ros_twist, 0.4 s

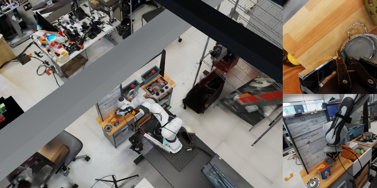R 669 143 188, 1 3 -100, 61 79 3, 8. Camera -612 942 3153, 39 -34 -86, -64 -76 1

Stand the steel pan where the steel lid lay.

twist: {linear: {x: 0.000, y: -0.002, z: 0.001}, angular: {x: 0.00, y: 0.00, z: 0.01}}
gripper: {position: 0.000}
